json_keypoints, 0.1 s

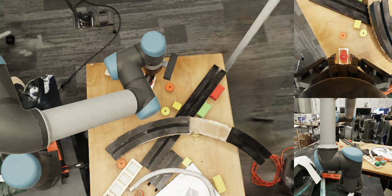R 500 261 99, 0 1 -100, -52 -86 -1, 50. Camera 394 -101 1181, 6 25 -97, 98 -22 0
{"arm": {"points": [500.0, 260.6, 219.5, 518.3, 291.4, 99.7, 482.1, 231.3, 99.3]}}

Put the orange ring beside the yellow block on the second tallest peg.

{"arm": {"points": [571.7, 219.7, 164.1, 589.9, 250.4, 44.3, 553.6, 190.2, 44.0]}}
